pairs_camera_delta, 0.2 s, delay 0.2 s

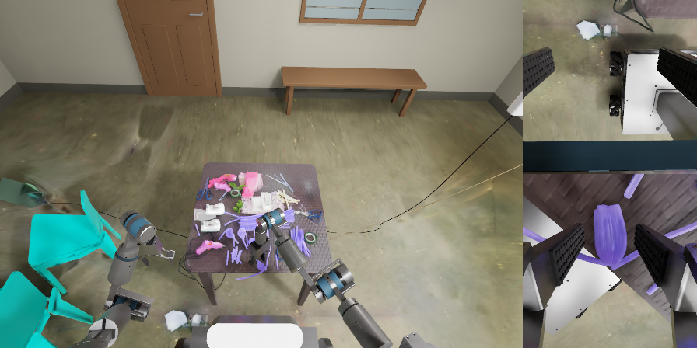R -12 428 1307, -4 66 75, 72 -51 48, 49. L -420 378 1131, 0 66 75, 100 -1 1, 93. Camera 1290, 2 -66 -75

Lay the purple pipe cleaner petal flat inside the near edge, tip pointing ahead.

R: position x=+1 y=+2 z=+3 rotation rx=-0.1 ry=+0.1 rz=+0.0 grip=+1 | L: position x=+0 y=+0 z=+0 rotation rx=+0.1 ry=+0.0 rz=+0.0
